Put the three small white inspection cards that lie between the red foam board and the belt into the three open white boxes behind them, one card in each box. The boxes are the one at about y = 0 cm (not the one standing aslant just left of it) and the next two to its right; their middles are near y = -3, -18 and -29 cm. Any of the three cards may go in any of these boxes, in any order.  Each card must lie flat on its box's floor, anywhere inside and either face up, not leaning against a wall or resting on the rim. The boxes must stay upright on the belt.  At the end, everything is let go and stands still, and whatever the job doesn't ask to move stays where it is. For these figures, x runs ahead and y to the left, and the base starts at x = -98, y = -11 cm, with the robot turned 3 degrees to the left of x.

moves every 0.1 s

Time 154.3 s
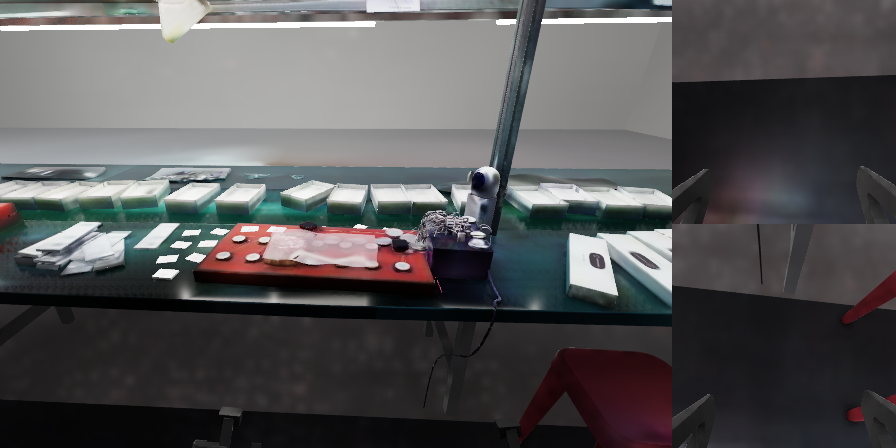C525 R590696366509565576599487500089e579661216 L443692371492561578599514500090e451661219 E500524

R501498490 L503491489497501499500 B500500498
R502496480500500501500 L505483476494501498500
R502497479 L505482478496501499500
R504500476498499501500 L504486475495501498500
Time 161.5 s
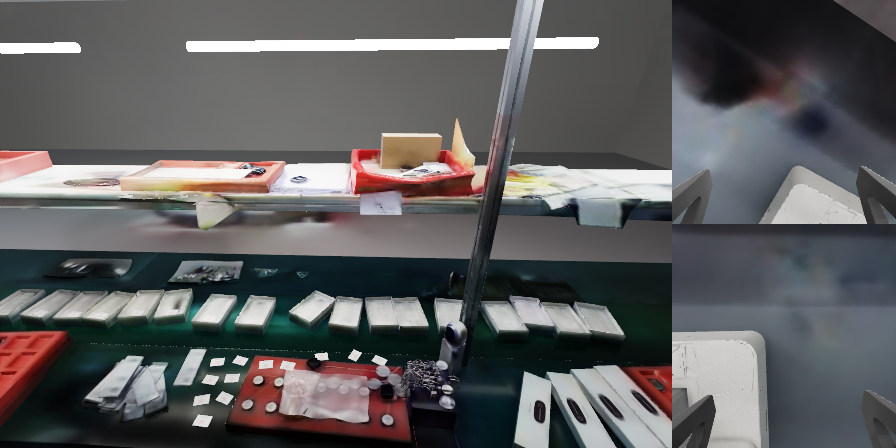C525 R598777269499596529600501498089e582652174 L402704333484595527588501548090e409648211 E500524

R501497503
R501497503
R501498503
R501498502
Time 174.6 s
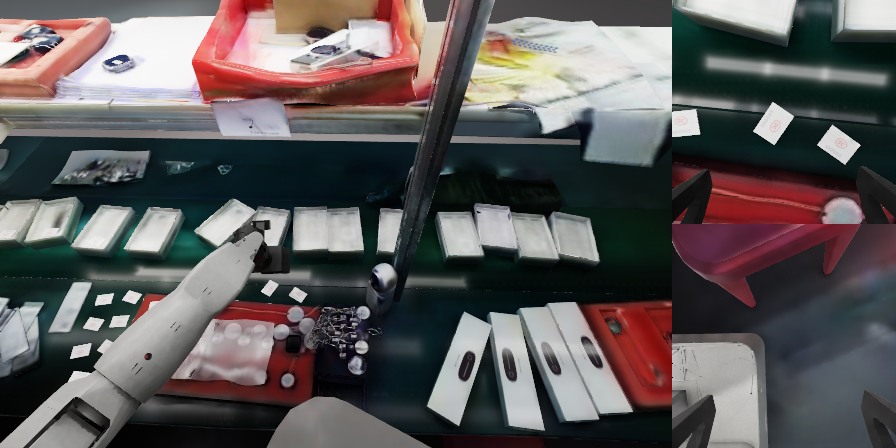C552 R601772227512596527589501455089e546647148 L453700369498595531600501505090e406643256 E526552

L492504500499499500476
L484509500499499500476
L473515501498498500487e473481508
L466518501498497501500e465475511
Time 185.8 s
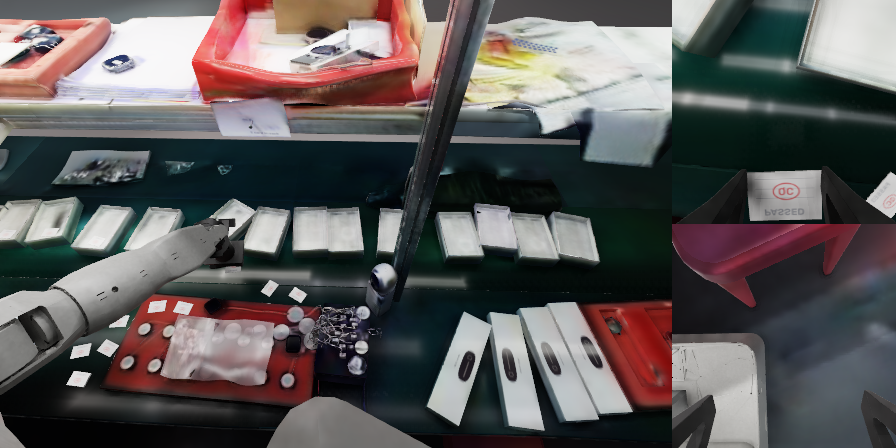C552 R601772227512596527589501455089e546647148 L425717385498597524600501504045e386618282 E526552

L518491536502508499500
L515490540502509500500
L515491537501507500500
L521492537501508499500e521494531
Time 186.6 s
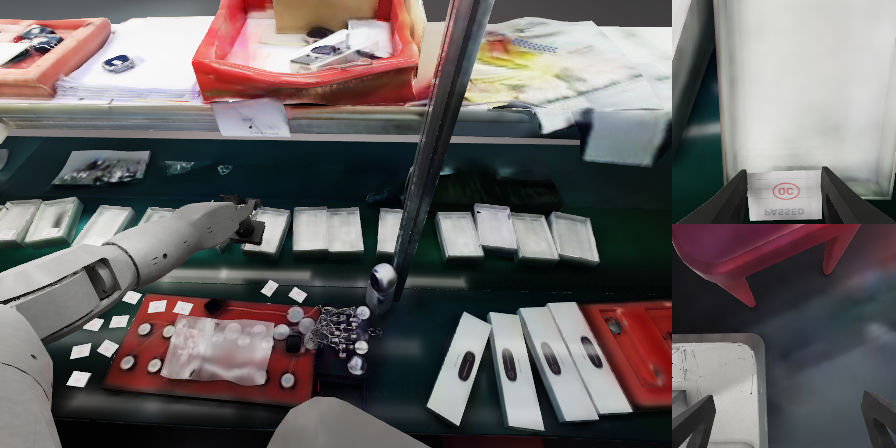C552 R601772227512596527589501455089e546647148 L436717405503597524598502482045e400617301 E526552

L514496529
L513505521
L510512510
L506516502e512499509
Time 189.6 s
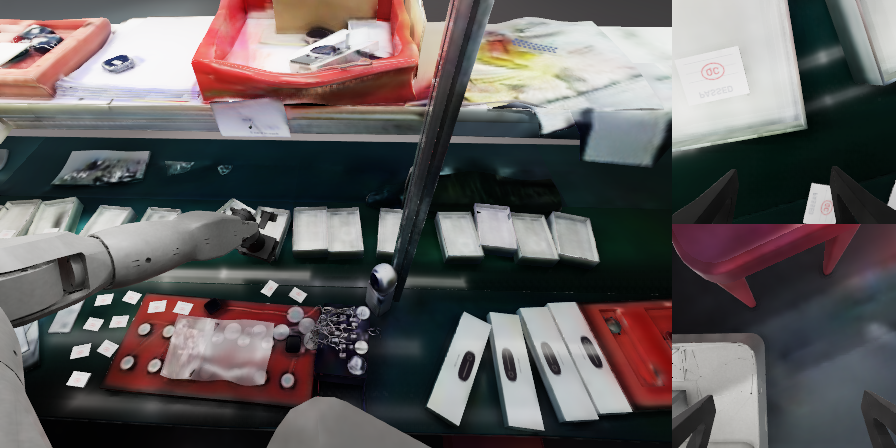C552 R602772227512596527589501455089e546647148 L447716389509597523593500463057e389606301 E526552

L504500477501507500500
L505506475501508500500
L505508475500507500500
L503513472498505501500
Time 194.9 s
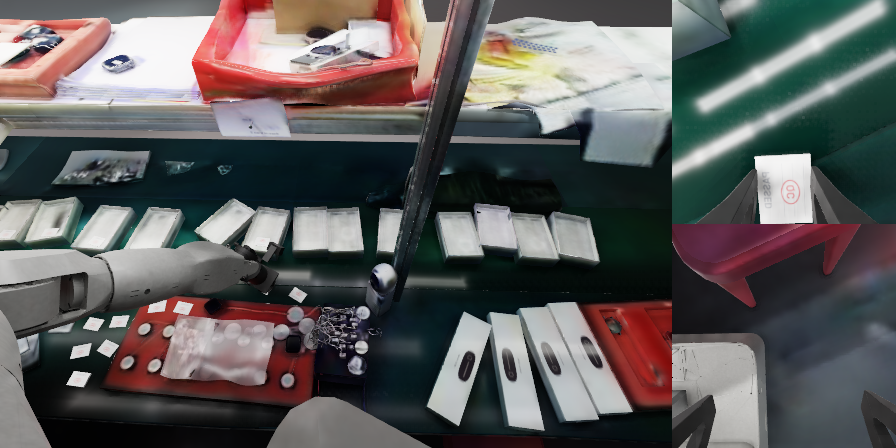C552 R602772227512596527589501455089e546647148 L448732374512597523586501449033e389609298 E526552

L504500497500500499492
L504500498500500499495
L502500497499500500495
L502493501499500500506
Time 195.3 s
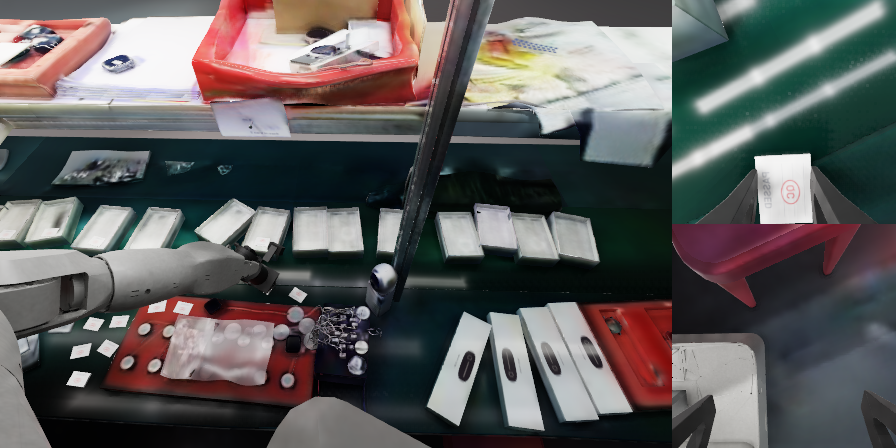C552 R602772227512596527589501455089e546647148 L449732374512597523586501449032e388608298 E526552

L502485504
L501472508
L497462513
L490457521
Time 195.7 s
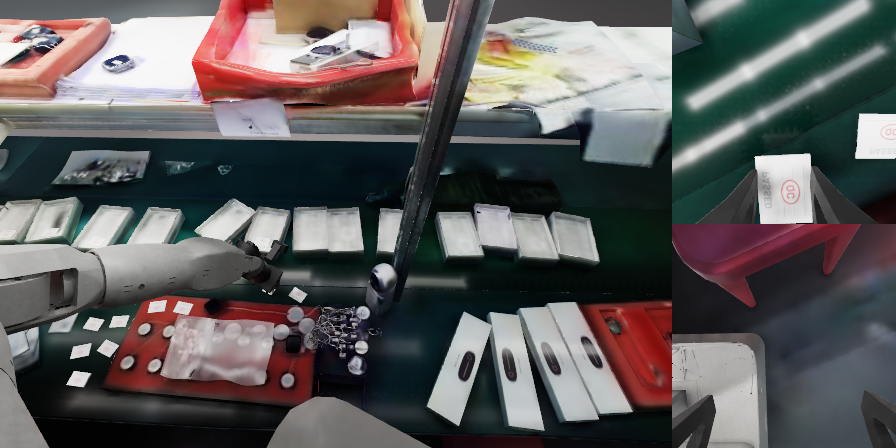C552 R602772227512596527589501455089e546647148 L452724372515597519585498448032e386605299 E526552

L489458524503499501500
L491475515
L493489507
L495496502
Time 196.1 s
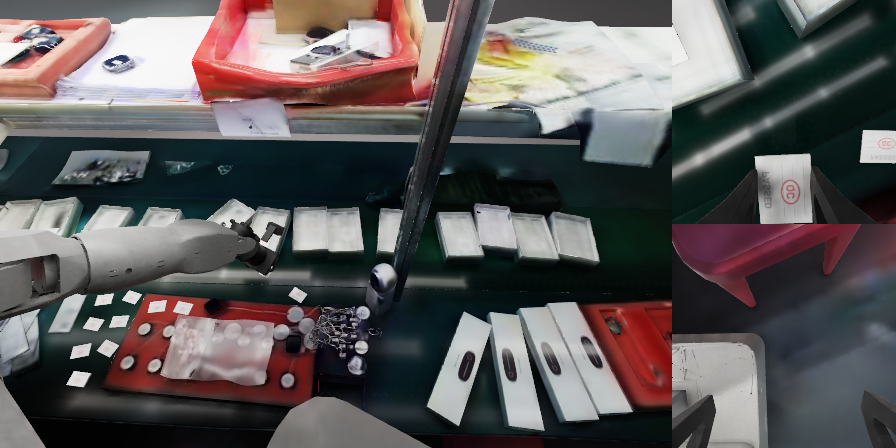C552 R602772227512596527589501455089e546647148 L450715379515596523586499449032e384600300 E526552

L496498501
L497498501
L497497502
L497497501
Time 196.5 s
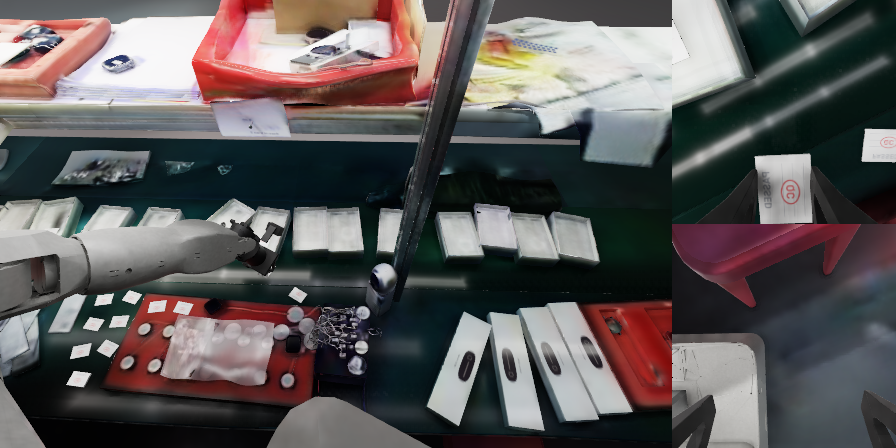C552 R602772227512596527589501455089e546647148 L450715379514596523586500449032e384601300 E526552

L498498501
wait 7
L506499508500496501500
L513499515500492501500
L524499522500488499500
L532498527500487498500
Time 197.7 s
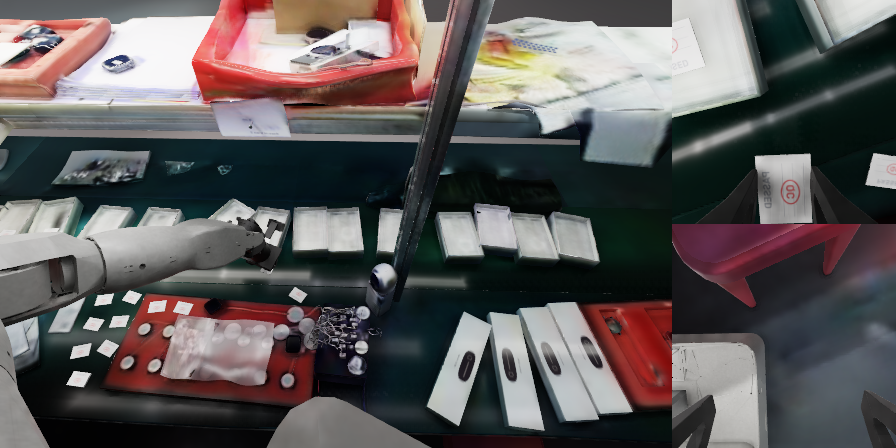C552 R602772227512596527589501455089e546647148 L452716384508597523592502461032e389605301 E526552

L526497520500491498500
L524498520500491499500
L522498525500487500500
L517499521500490500500
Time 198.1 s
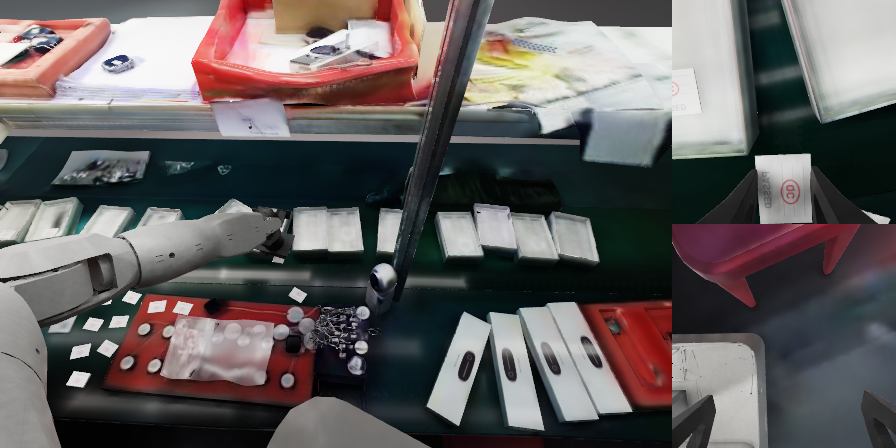C552 R602772227512596527589501455089e546647148 L459716393503597524597503476032e398612304 E526552

L527497521500491498500e526508514
L528497525500488498500e532509516
L518495526501490500500
L525495524501490498500
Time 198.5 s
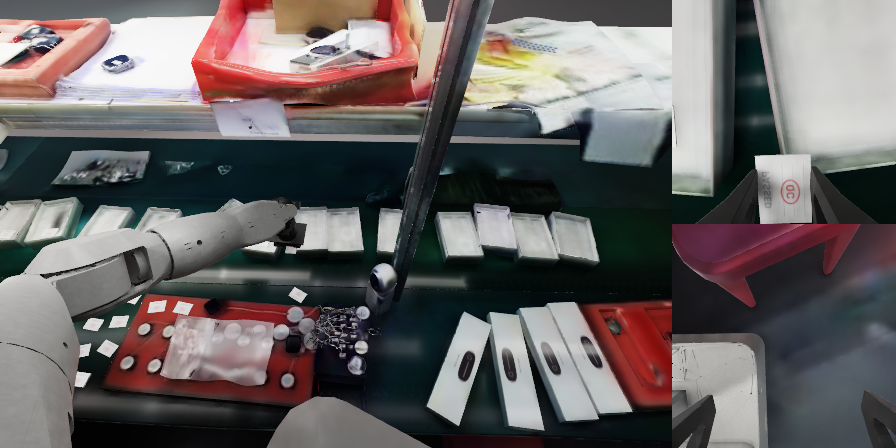C552 R602772227512596527589501455089e546647148 L467716401501597524599502489032e409616309 E526552

L528497525501487498500
L519499519501490500500
L523498516500495499500
L522497518500495499500
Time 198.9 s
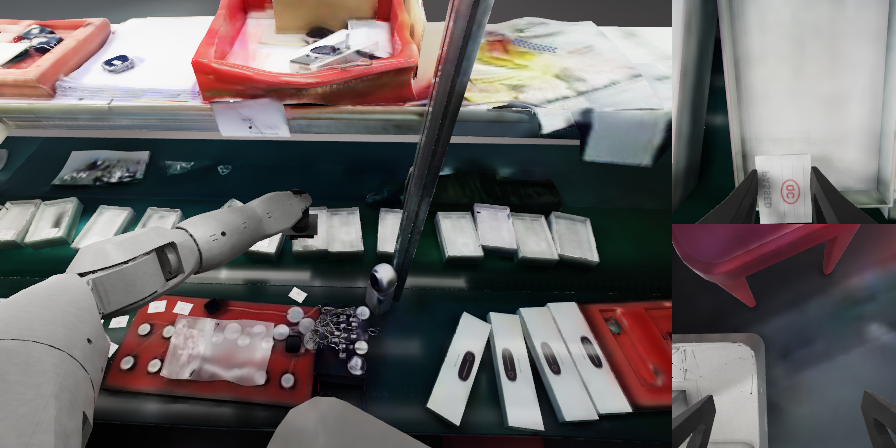C552 R601772227512596527589501455089e546647148 L474716408498597525600501502032e419619312 E526552

L514503520500496500500
L517508515e527498512
L513511509e520498509
L506510505
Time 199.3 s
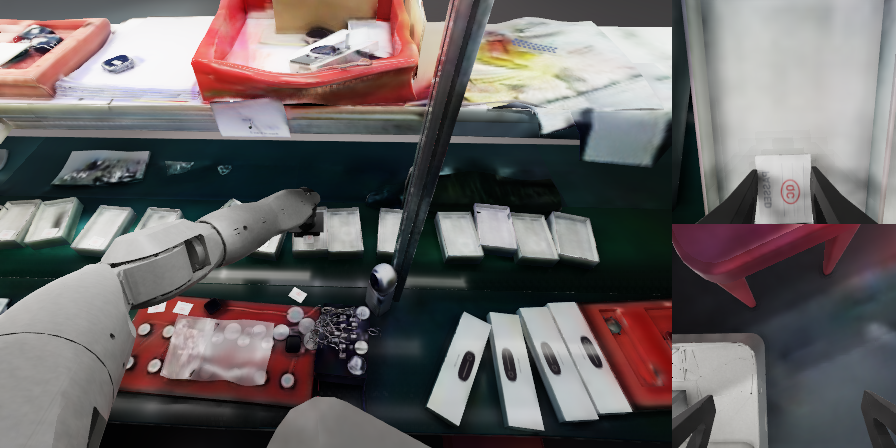C552 R601772227512596527589501455089e546647148 L478720412498597524600502503032e429620316 E526552

L504505505
L501505502
L501501502501500499514
L503498502501500499513
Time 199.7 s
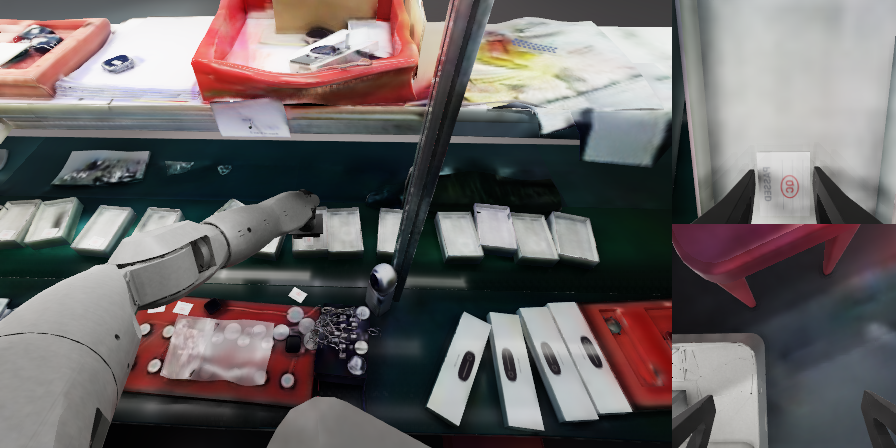C552 R601772227512596527589501455089e546647148 L477723413498597524600501504040e430620316 E526552

L503498501501500500509
L502498501
L502498501
L503498501
L502491501
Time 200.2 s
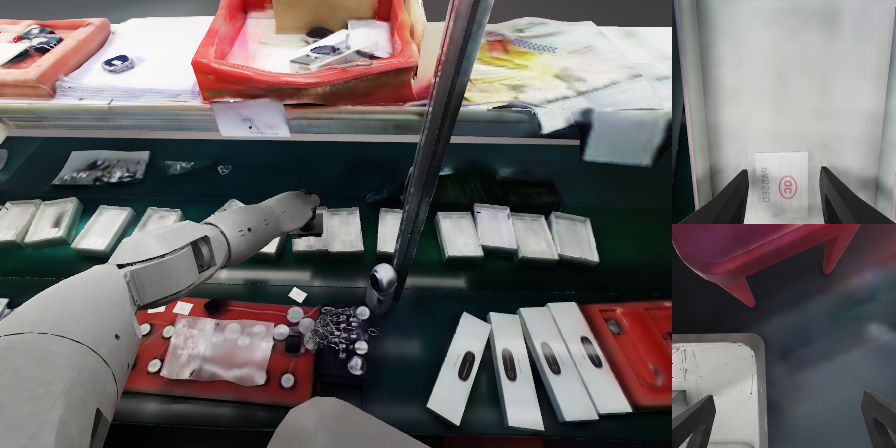C552 R601772227512596527589501455089e546647148 L477722413498597525600501504044e430620316 E526552

L502485500
L501476500
L495471502
L492480503
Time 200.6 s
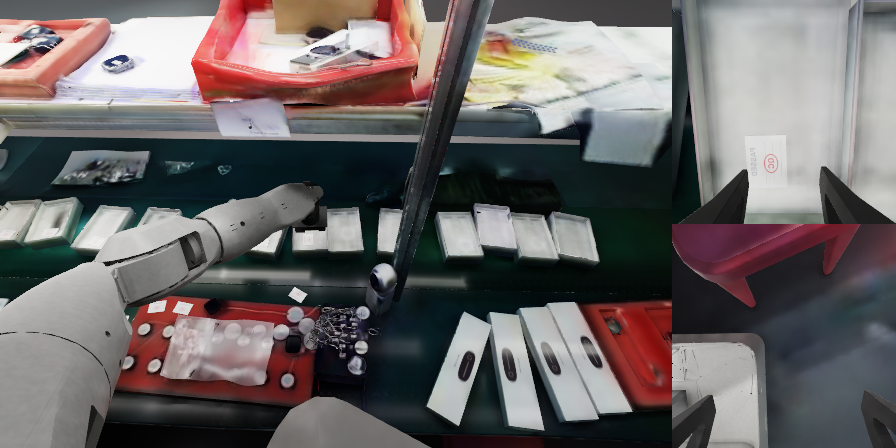C552 R601772227512596527589501455089e546647148 L480713414499597526600500504044e427618316 E526552

L493493501
L495500499
L498501498
hold
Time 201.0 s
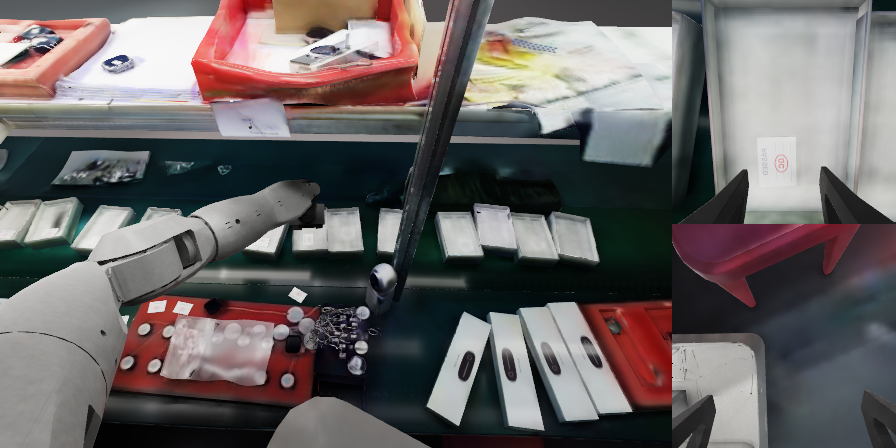C552 R601772227512596527589501455089e546647148 L478713414498597526600501504044e425618316 E526552

hold
hold
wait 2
L498499490500504500526
L497499481500507499526
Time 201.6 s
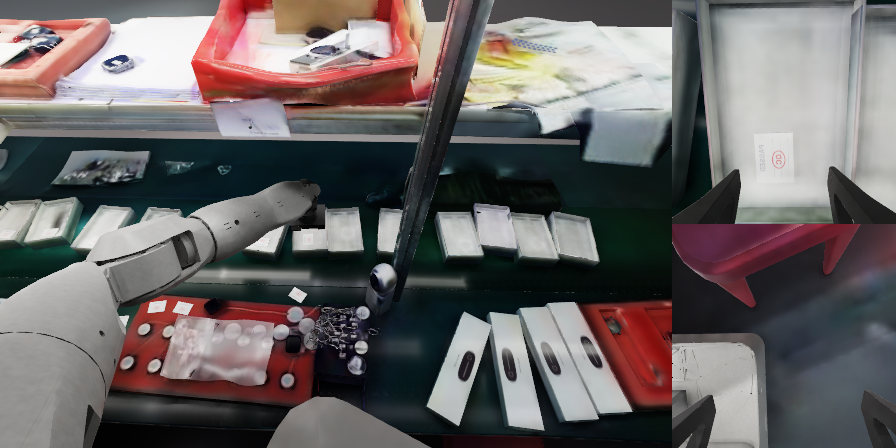C552 R601772227512596527589501455089e546647148 L480712412500597526600500501061e423617315 E526552

L494501469499511500516
L488503464500513501500
L488502472500510501500
L489501472500509501500
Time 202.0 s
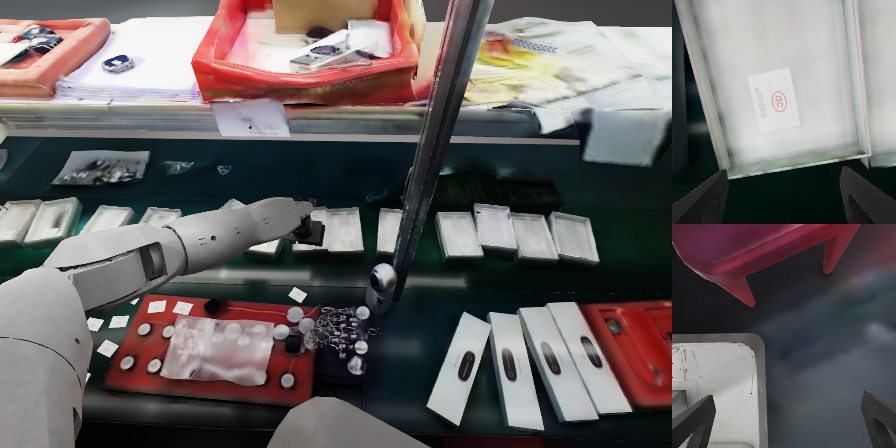C552 R602772227512596527589501455089e546647148 L477714399503597525599500486069e411615311 E526552

L491500469500511501500
L497499471500511499500
L492502472500511500500
L489506467500512501500e477485494
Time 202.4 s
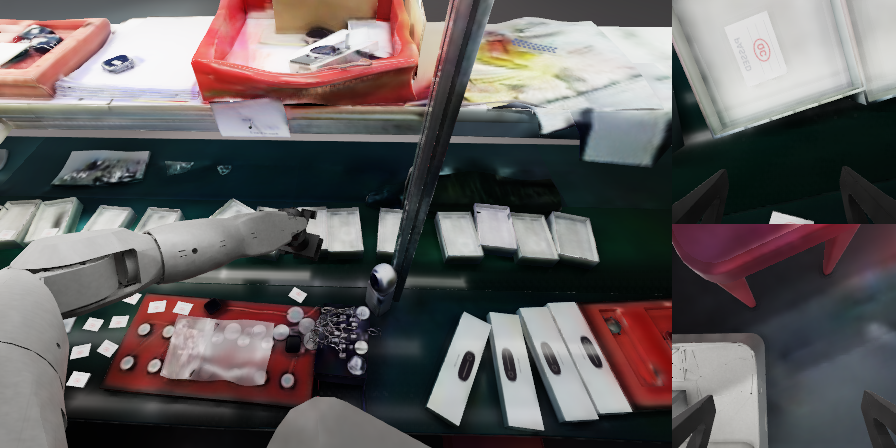C552 R602772227512596527589501455089e546647148 L476715388508597524595500470069e403612308 E526552

L492505472500509501500e481486496
L493505476500509500500
L495504481501510499500
L497504479501510499500
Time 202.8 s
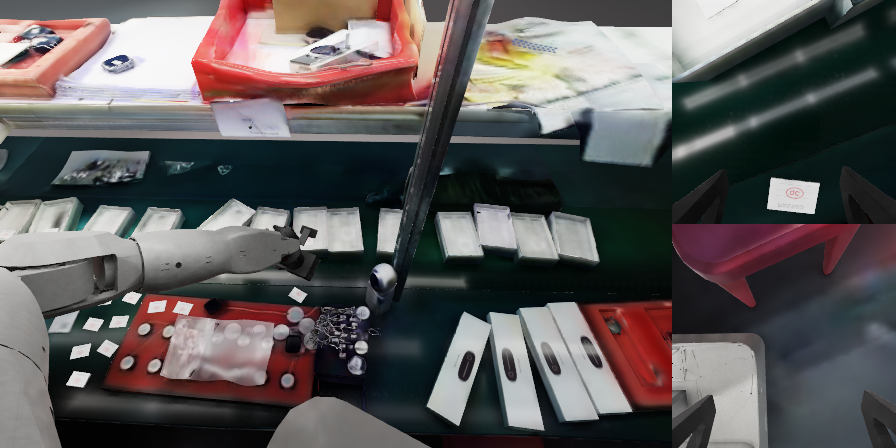C552 R602772227512596527589501455089e546647148 L474718377511597523590500456069e397609306 E526552

L495502488501505500500
L495505487500504501500
L498504487500504500500
L499502488500505499500
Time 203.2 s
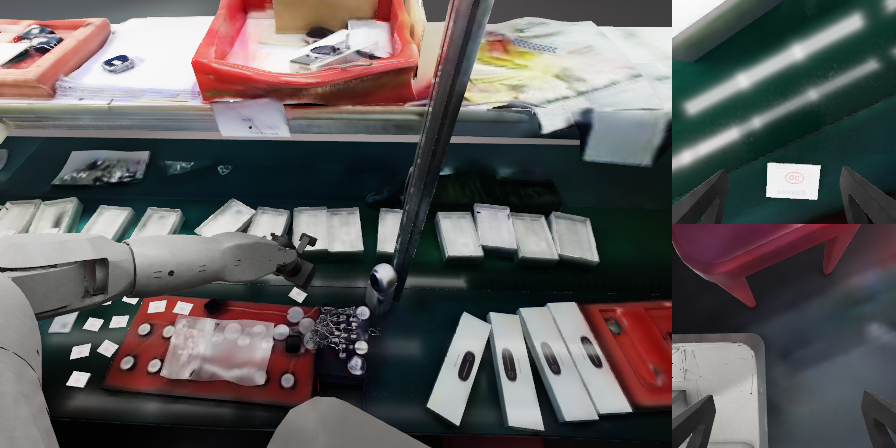C552 R602772227512596527589501455089e546647148 L473720372513597522587500450069e395608305 E526552

L498503489500504500500
L496502493501503501500
L498501493
L498501493
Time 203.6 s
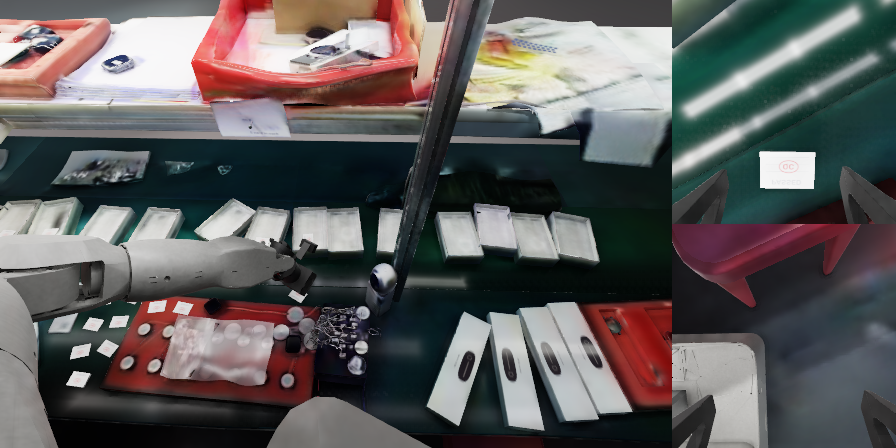C552 R602772227512596527589501455089e546647148 L473722369513597522585500447069e393608304 E526552

L498502493
L497502493
L498500496
L499499498
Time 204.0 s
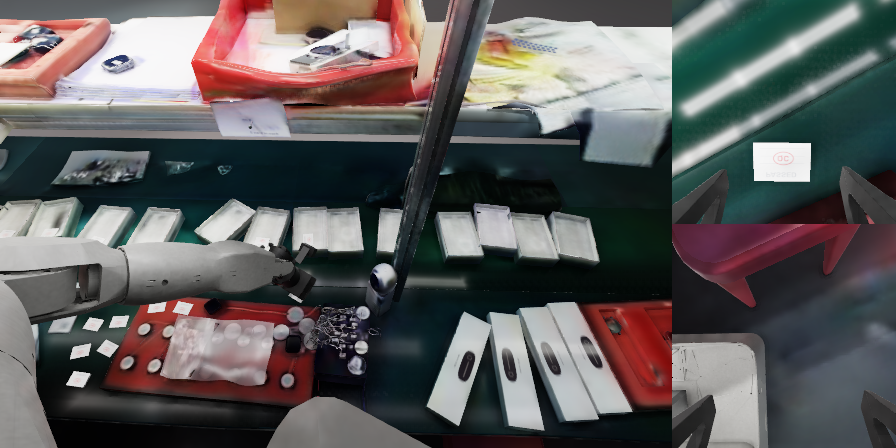C552 R602772227512596527589501455089e546647148 L472723367513597521585500447069e393608303 E526552

L499498500
L499498501
L499499500
L499499500
hold
L499501500
L499505500
L499507499500501500500
L499507498
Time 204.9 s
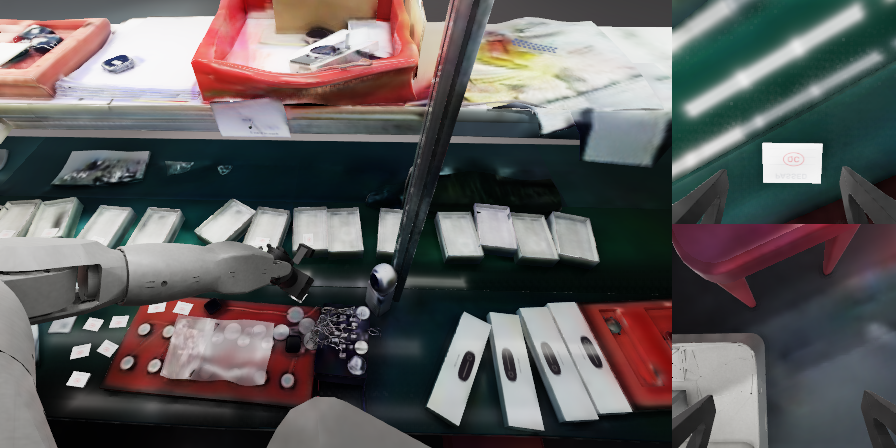C552 R602772227512596527589501455089e546647148 L470724367512597522585501447069e393608303 E526552

L503507497
L504507497
L503507498
L502505498
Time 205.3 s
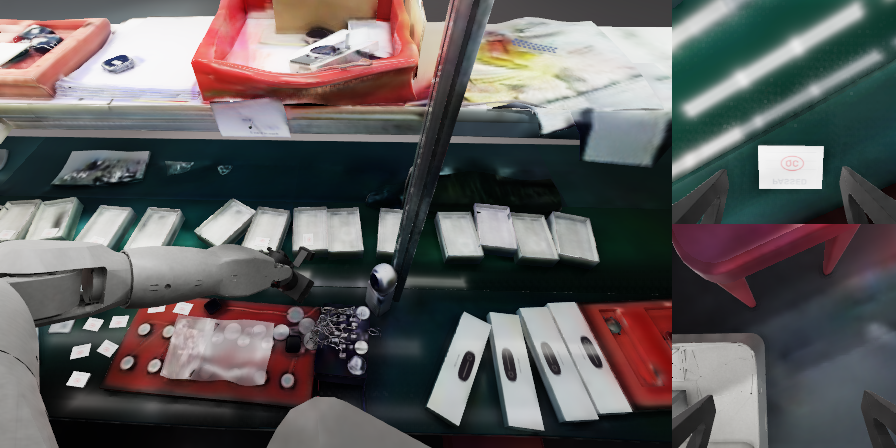C552 R602772227512596527589501455089e546647148 L470727367513597522585501447069e394609303 E526552

L502506499
L503506499
L503507499
L503507498
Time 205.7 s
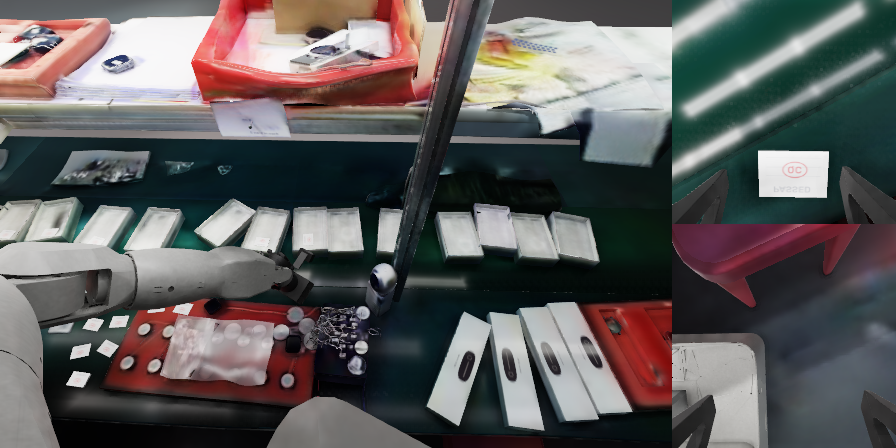C552 R602772227512596527589501455089e546647148 L470729367513597522585501447069e395610303 E526552

L503505498
L503504498
L503503499
L503504499
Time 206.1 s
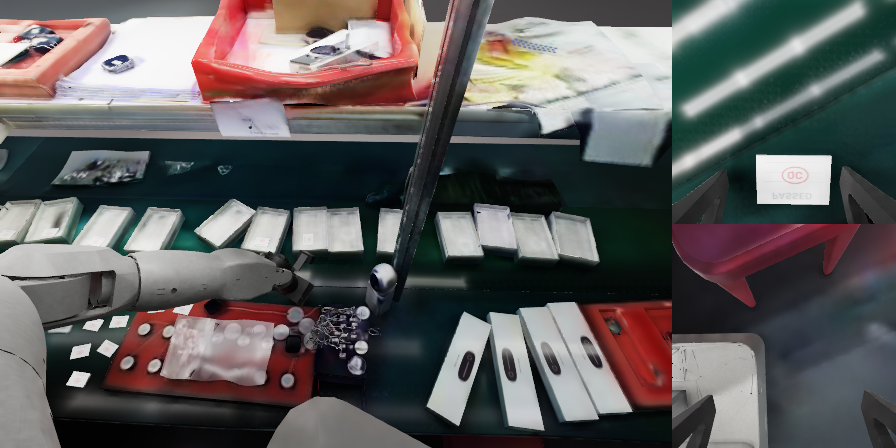C552 R602772227512596527589501455089e546647148 L470731367513597522585501447069e396611303 E526552

L503504499
L504504499
L500500500
hold
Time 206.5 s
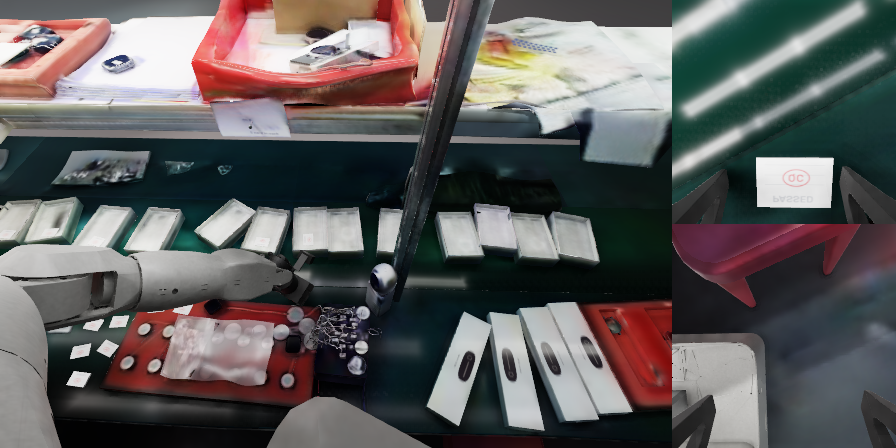C552 R602772227512596527589501455089e546647148 L470732367513597522585501447069e396611303 E526552

L500500500
hold
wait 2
L500501499500500500495
L500501499500500500495
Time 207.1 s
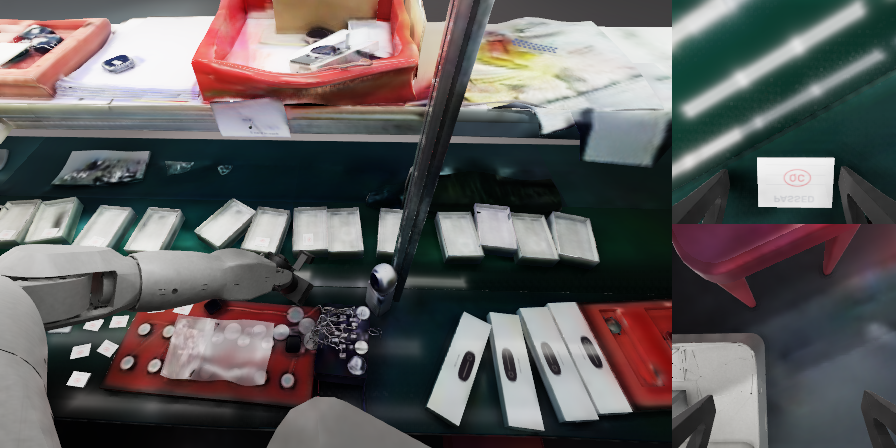C552 R602772227512596527589501455089e546647148 L470732367513597522585501447066e396611303 E526552

L501501499500500500492
L502500498500500500492
L501500498500500500492
L502501498499500500492
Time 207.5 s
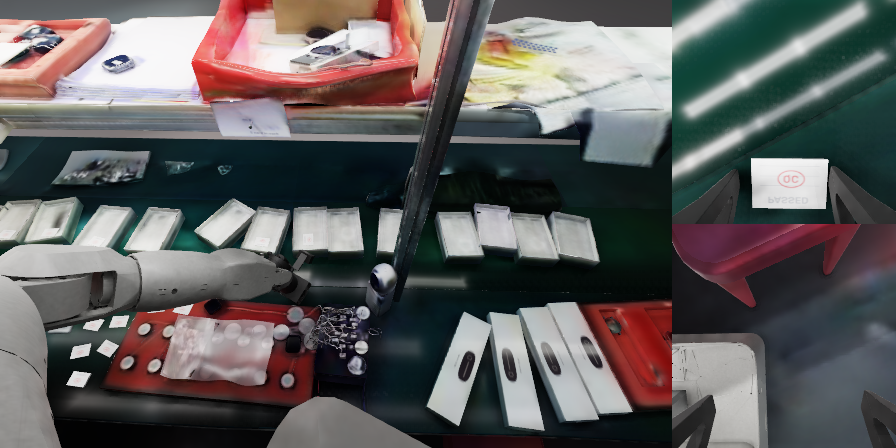C552 R602772227512596527589501455089e546647148 L470732367512597523585502447054e396611303 E526552

L502501498499500500492
L502500498500500500492
L502500497500500500492
L502500497499500500492
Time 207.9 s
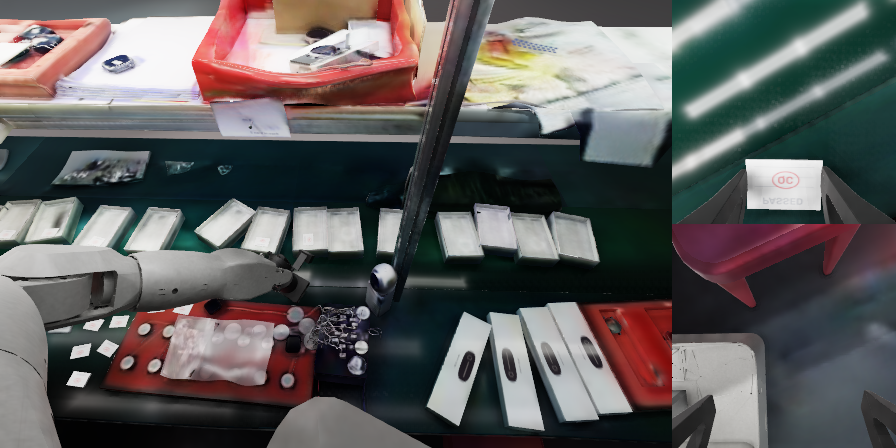C552 R602772227512596527589501455089e546647148 L470732368512597523585502447045e396611303 E526552

L502500497499500500493
L502500497499500499495
L502500497499500499495
L502493501499500499506
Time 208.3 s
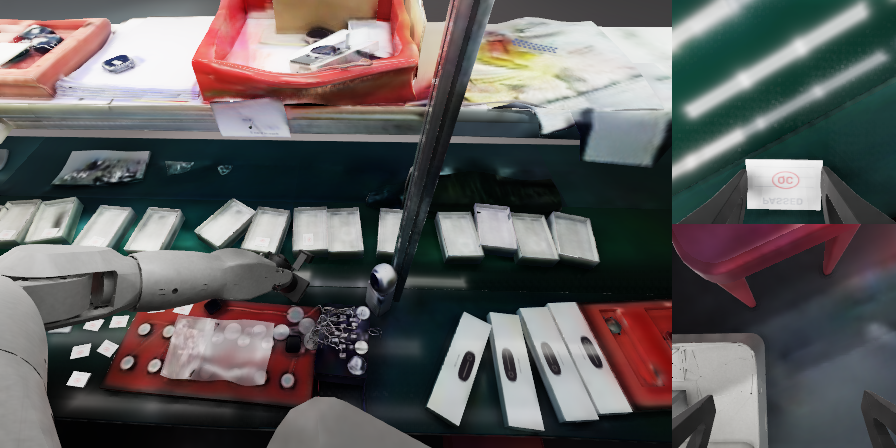C552 R602772227512596527589501455089e546647148 L470732368512597523585502447045e396611303 E526552

L502485503
L501472508
L499461513
L496458520
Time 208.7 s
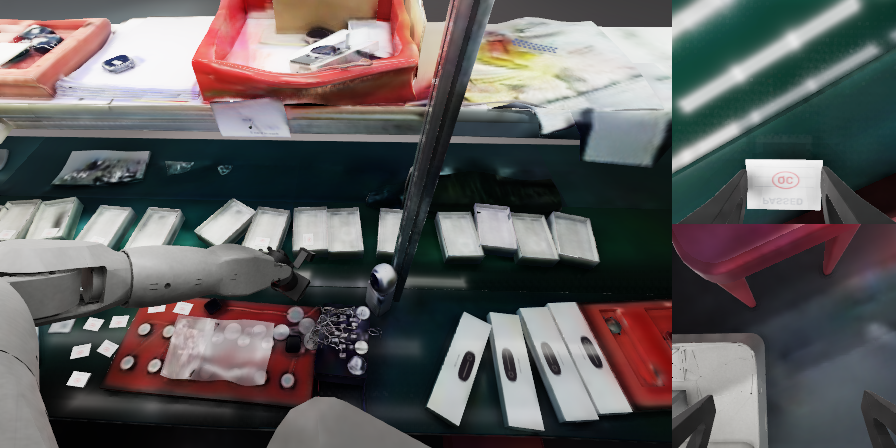C552 R602772227512596527589501455089e546647148 L470725366513597519584499446045e393608303 E526552

L497458523
L498474514
L499487506
L498495503
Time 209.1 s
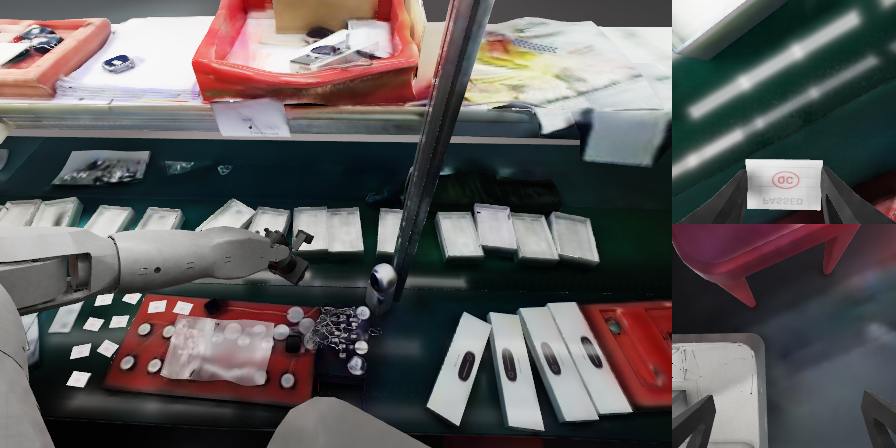C552 R602772227512596527589501455089e546647148 L470715372513597522585500447045e391604305 E526552

L498497501
L499497502
L499496502
L499497502
L499497501
L500497501
L500498501
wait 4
L507499508500496501500
L515499516500492500500
L526499522501489499500
